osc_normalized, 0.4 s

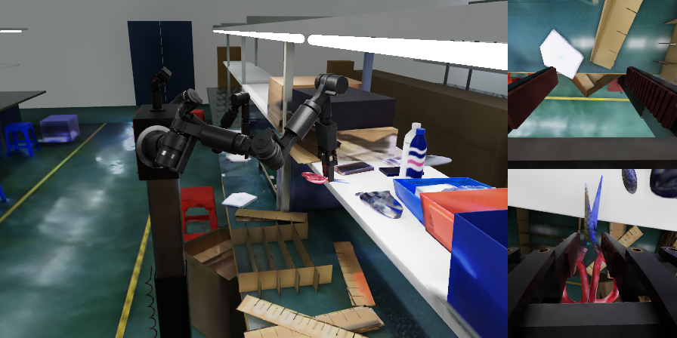R 589 -406 573, 15 7 -99, 17 -98 -4, 30. L 374 473 376, 0 3 -100, 1 -100 -3, 86. Camera 125 -1705 1094, 13 93 -34, 99 -14 0

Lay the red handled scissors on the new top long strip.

[-0.476, -0.405, -0.048, -0.047, 0.182, -0.430, 1.00, 0.000, 0.000, 0.000, 0.000, 0.000, 0.000, -1.00]
